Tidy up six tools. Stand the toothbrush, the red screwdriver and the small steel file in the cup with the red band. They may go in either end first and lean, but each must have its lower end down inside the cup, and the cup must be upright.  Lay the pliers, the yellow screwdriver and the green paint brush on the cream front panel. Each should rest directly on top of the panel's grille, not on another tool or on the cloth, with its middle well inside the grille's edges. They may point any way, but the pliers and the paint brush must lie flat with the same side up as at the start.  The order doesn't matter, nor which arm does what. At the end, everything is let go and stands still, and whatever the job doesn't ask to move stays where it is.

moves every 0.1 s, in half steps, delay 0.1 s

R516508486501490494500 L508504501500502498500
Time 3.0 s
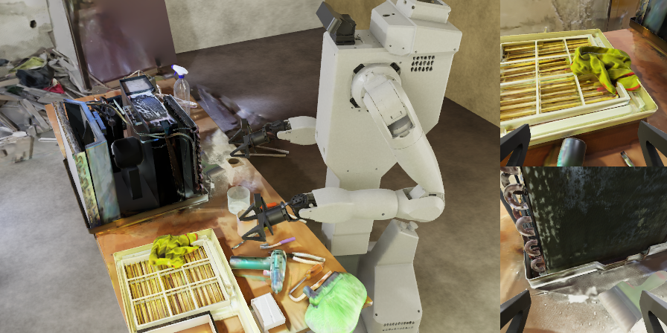C534 R476786714407535489487499599089e635775729 L492789593408539491489497599089e649775617

R528512469501478490500 L514502500500502496500
R552524452506460483493 L526506501501504492500
R561528443507452477493 L532506502501506488500
R545520461506466483500 L520502500501504492500
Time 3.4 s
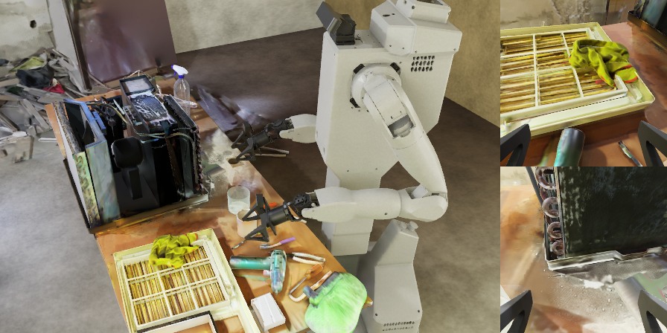C534 R484791706416546470466499594082e636773738 L496791594410544494491497600089e652773616

R543518463510462485495 L527504497499504490500
R557524446513448479495 L538510503500506486500
R572532434520432472491e439470650 L552512504500510480493
R574534440525428473494e412464663 L564520504499512474493e540474452
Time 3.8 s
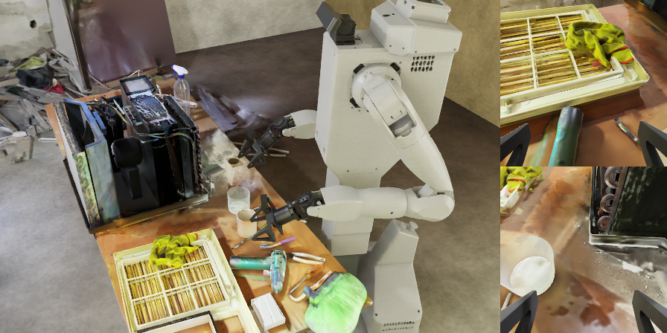C534 R493796698432557453443500582075e633769755 L504794595415553497495497600086e657770611

R578536435529422473491e381460667 L566520504500514470493e537474444
R583536428533412474495e349456667 L566518504498516469500
R591540429542404473491e317450663 L564518502498514469495
R597544431549398476494e288448651 L564520504496514469500
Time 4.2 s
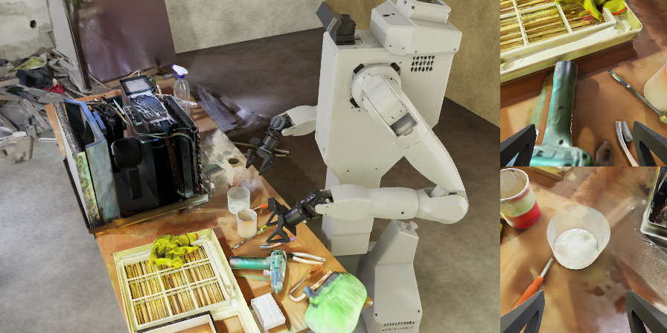C534 R503799687456568441420500559064e620766772 L518799596429571504504498600078e664765602

R601548434555392478491e262446632 L564524504496514469495
R604552438560388483495e244448604 L562526504496516469500
R608556441568382490491e233454572 L562530504494516467495e476408231
R618562438575374493494e219462538 L572538503493518461500e449392206
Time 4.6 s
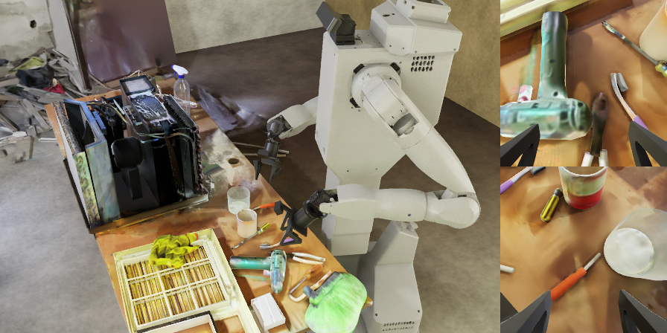C534 R512803676481578440404499528052e601764783 L528803597442581508510498599072e667759587

R631570433583362500490e210470503 L585552500489520454495e426380199
R641578431590352509494e200480467 L597566500486522448500e405374204
R654588424598340520491e194490430 L597580498484524446500e391382225
R667596418605328529494e191498392 L598590492483524443500e380390246
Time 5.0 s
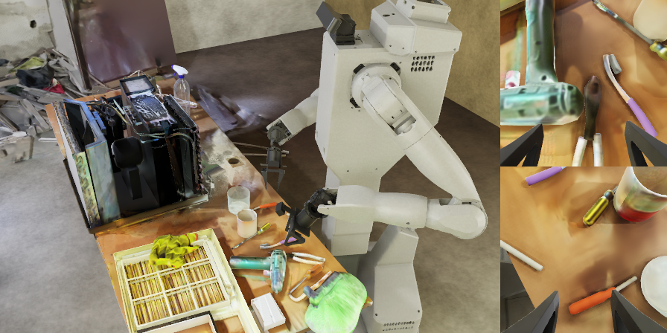C534 R522805665498584446400497500040e585764783 L532806600450586511515497599068e664753567

R674602414606324539492e200506363 L587592484482522447500e372404275
R680608409607320547495e208512331 L575594477480520449500e369416301
R673606416603326551495e232516322 L564586472481516455500e374426329
R667604422598332554500e255518313 L549576466482514464500e382438357
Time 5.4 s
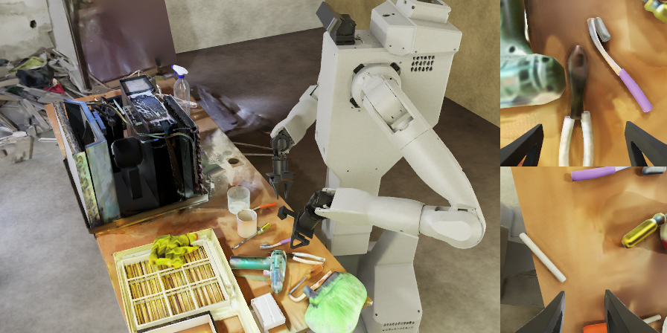C534 R532809656508590457404495472031e571766778 L539814603464593512522496598068e655747549

R644594441590350553500e281514328 L533556462483510472500e406450392
R618584458581366550500e310510344 L519536462486506482500e433464425
R592570473569386545500e339504364 L500514470491504493500e461478459
R562554485557410541500e366498389 L486498482
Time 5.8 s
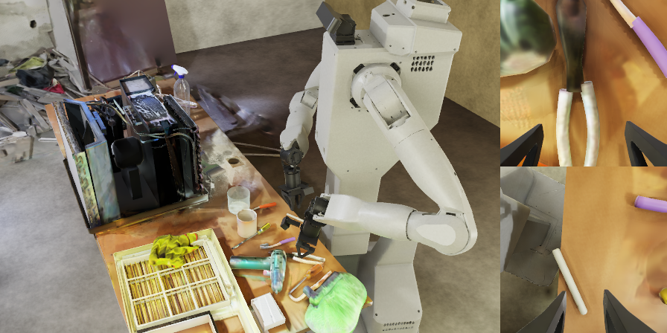C534 R546817649512597478421496439030e557768768 L546822599478597507526499596068e645741537

R532536498544434534500e396494415 L484494496
R508520501529456526500e426492443 L490496501
R492506499514478516500e457492469 L492496501
R484496498503496506500 L492498501
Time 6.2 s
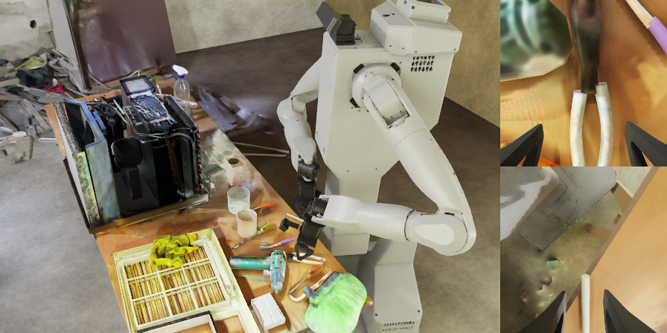C534 R552821647501600498443499418030e545768757 L544822598477597506526500597068e643740535

R487500506 L492498499
R495502507 L494498499
R497502508
R497500508
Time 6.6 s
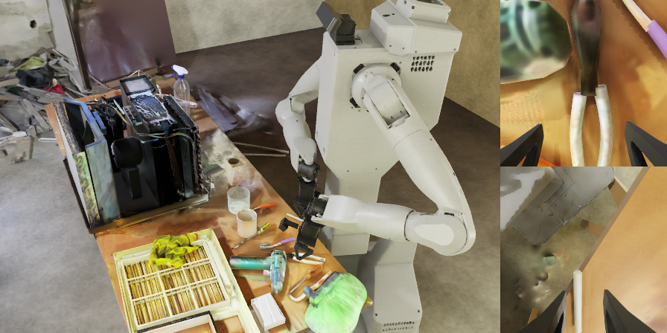C534 R551821648500600498443499418030e544768756 L544822598476597506526500597068e643740535

R497500506
R498500504
hold
hold
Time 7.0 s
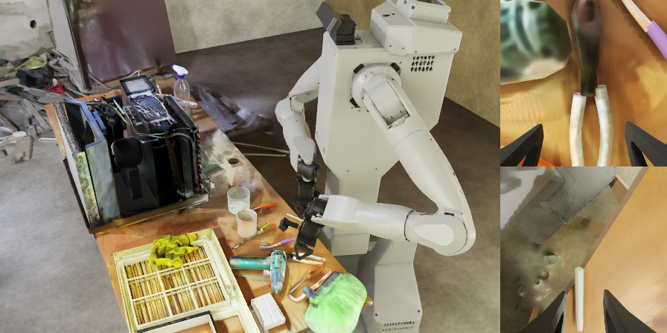C534 R550821648500600499443499418030e544768757 L544821598476597506526500597068e642740535

hold
R500506502 L500504502
R498512504 L502508502
R497514506 L502510504e473486475
R499516508 L503512504e464480467
R501516506 L499508494
R503516506 L486506482496498503500
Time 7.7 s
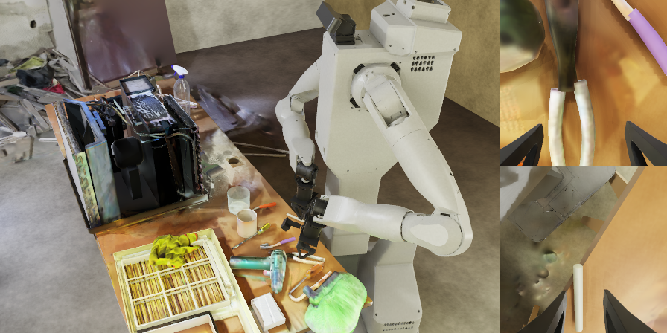C534 R549824649499600499443499418030e544767758 L545824600477597508527498596068e639738532

R503516504 L495510495e468486478
R503516504 L502514502e463484473
R503516504 L498510496
R504516502 L480504479493500505500
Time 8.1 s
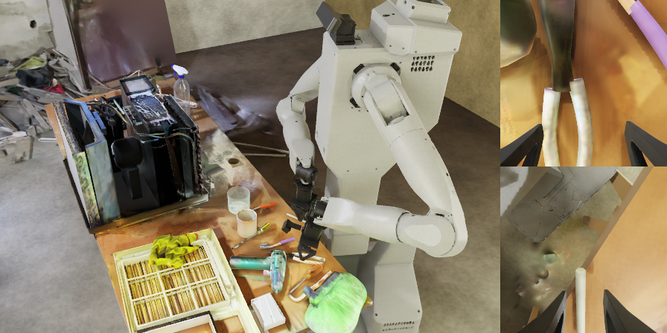C534 R548826650499600499443499418030e545768759 L546826600477597508526498597068e635737529

R504516500 L493510493e477492487
R504514498 L502514500e474490485
R506514499e518510500 L498512496
R506514499e520510500 L484506484
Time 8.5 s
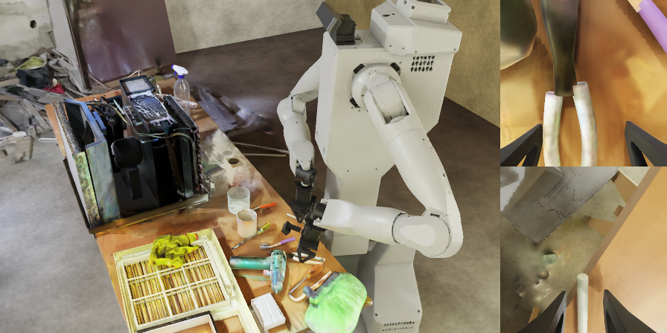C534 R548829651499600500443499418030e547768759 L546829600477597508526499597068e631736527

R508516499 L493510493
R506516499 L500514498e483496492
R504516498 L502516500e479494489
R500500500 L500500500
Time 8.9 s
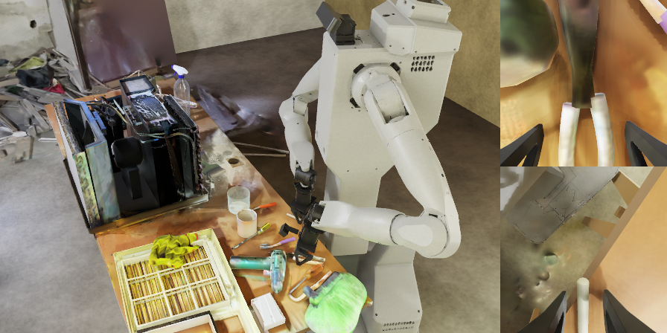C534 R548830651500600499442499418030e548769759 L545830600475597506526500597067e630735526

L500500500
R500500500
hold
hold
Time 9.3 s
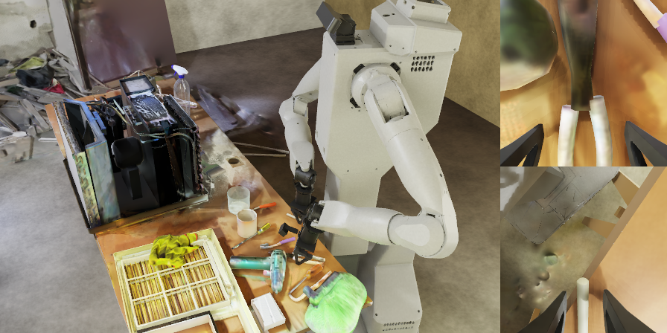C534 R548830651500600499442499418030e548769759 L544829600475597506526500597067e628735525

Le511504505
Le511504505
L504502502
L502502500
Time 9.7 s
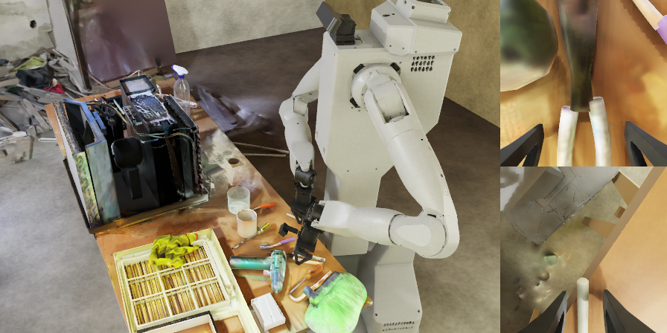C534 R548830651500600499442499418030e548769759 L544829600475597506525500597067e629736526

hold
hold
hold
R511498495 L502498498
R521496491 L504498498
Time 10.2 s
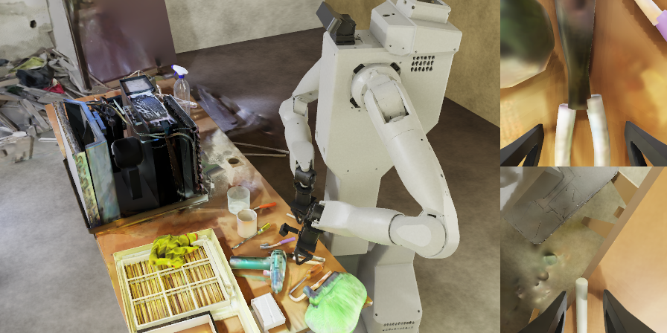C534 R548830651499600499443499418030e549769759 L544829600475597506525500597067e629736526

R519498494500500498470 L504498498500498500460
R515500496500500498470 L502500500500498500460
R508500501500502498484 L504500502502500500460e493494493
R506500501500502498493 L502500504502500500460e493494493
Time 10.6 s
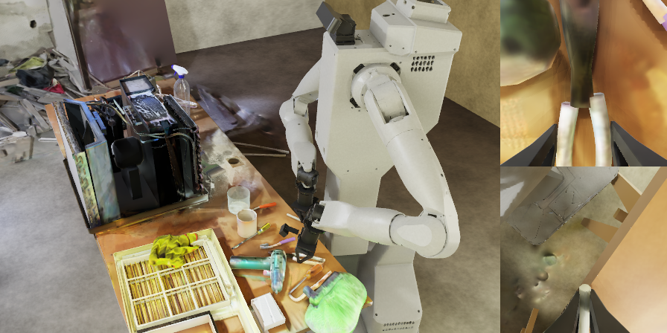C534 R550830650499600499443499418008e549769758 L544829599475597505525501597043e629735526

R504500500500502498493 L504500502502500498460
R504500500500500500493 L500500500502500498460
R504492500 L501490508
R500482500 L502482516
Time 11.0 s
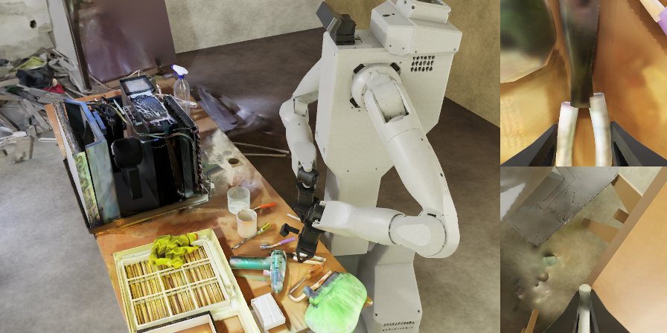C534 R551829650500600499443499418008e549769758 L545829600475597506524500597043e629735525

R495472495497502496493 L505464523
R485466492495502493493 L501446526
R473460489491504489493 L500426530
R465458486489502489493 L501416528e484480482
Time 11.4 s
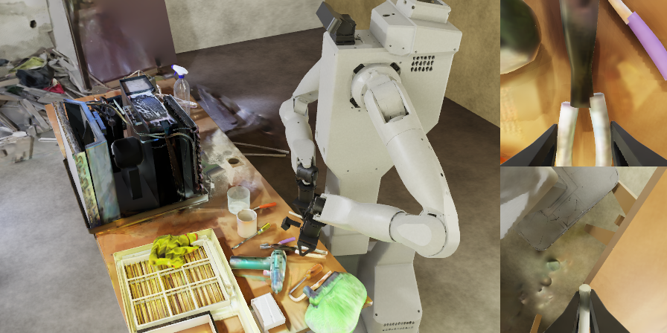C534 R551824648506600496441501419008e548769759 L546821604477597507524499597043e628734525

R458456483486504484493 L469416510500496504490e466484482
R456456481484504482493 L431420488500490504490
R448452478483506478493 L379440455495484507490
R451454476481506475493 L364464443495484507490
